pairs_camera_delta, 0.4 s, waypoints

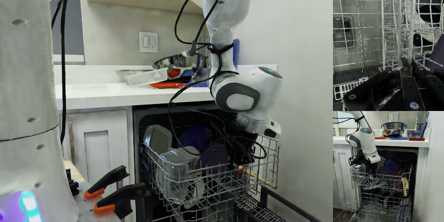R 228 190 729, -14 86 50, -34 -51 79, 5. Camera 93, 0 -98 -20

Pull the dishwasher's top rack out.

position x=+29 y=+15 z=-72 rotation rx=-0.8 ry=-0.3 rz=-1.4 grip=-5
